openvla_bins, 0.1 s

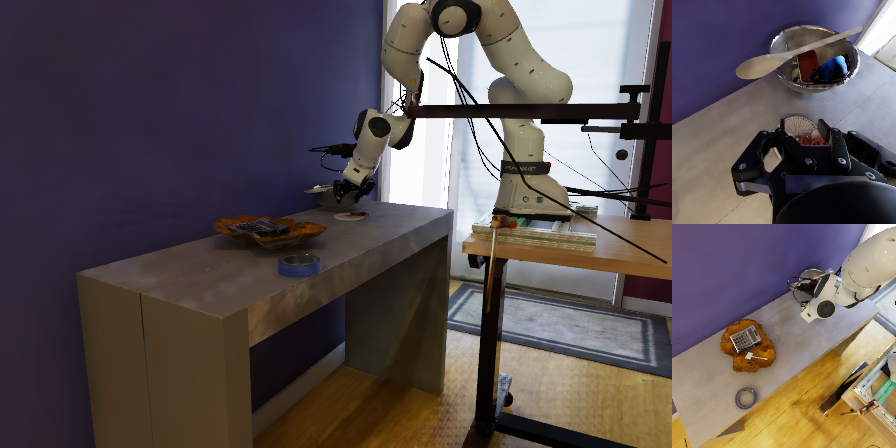R 39 -81 1652, -25 59 77, 93 -7 36, 60. Camera 336, 1 -98 -22

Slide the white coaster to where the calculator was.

127 130 131 128 128 128 178
